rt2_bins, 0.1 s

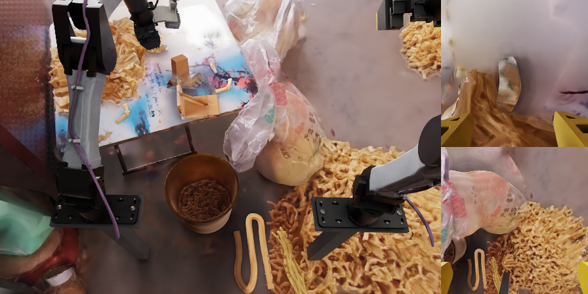R 279 -355 317, 50 -1 -87, 1 -100 2, 93. L 535 234 70, 23 -9 -97, -95 -22 -21, 57. Camera -244 0 718, 51 2 -86, 2 -100 -1

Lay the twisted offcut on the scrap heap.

0 128 128 128 128 128 128 0 129 127 126 129 128 127 95
